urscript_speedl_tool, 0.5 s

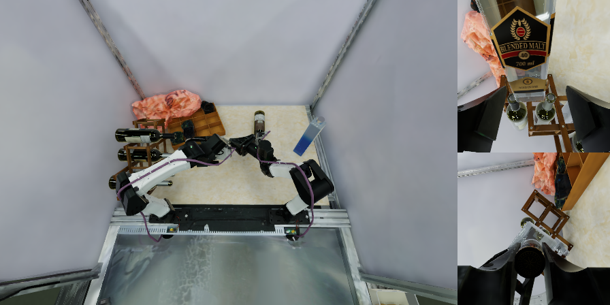R 4 776 482, -70 11 70, -1 99 -16, 28. L -149 744 421, -4 76 65, 4 65 -76, 86. Camera 973, -2 88 47, 100 2 0

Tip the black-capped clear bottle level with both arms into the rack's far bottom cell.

speedl(in_tool([0.002, -0.001, 0.000, 0.02, 0.01, 0.00]), a=5) # right
rq_move(255) # right
speedl(in_tool([0.010, -0.005, -0.023, 0.02, 0.04, 0.00]), a=5) # left
rq_move(0) # left
